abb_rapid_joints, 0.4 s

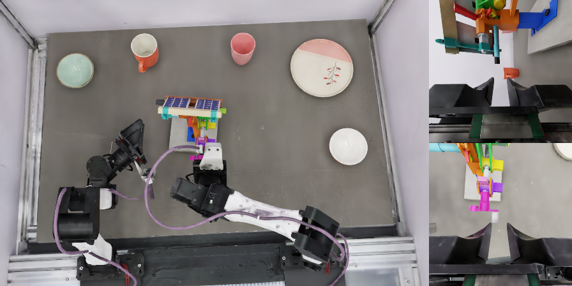R joints 66 99 78 -48 47 60, 248 -13 139, 75 -9 -66, -8 -100 5, 36. L joints -2 104 23 79 47 90, 398 191 134, 66 -75 -4, -4 1 -100, 32. Camera -14 -11 1441, 26 -1 -97, -5 -100 0
T_ROB_R: MoveAbsJ [65.6,99.4,77.7,-48.4,47.4,59.9], vmax, fine, tool0;
T_ROB_R: g_MoveTo 35.6;
T_ROB_L: MoveAbsJ [-2.1,104.1,23.5,79.0,46.8,90.1], vmax, fine, tool0;
T_ROB_L: g_MoveTo 31.8;

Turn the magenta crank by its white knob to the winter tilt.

T_ROB_R: MoveAbsJ [68.5,96.7,80.5,-57.5,49.3,66.2], vmax, fine, tool0;
T_ROB_R: g_MoveTo 36.5;
T_ROB_L: MoveAbsJ [1.6,99.3,21.1,77.8,52.9,90.2], vmax, fine, tool0;
T_ROB_L: g_MoveTo 32.5;
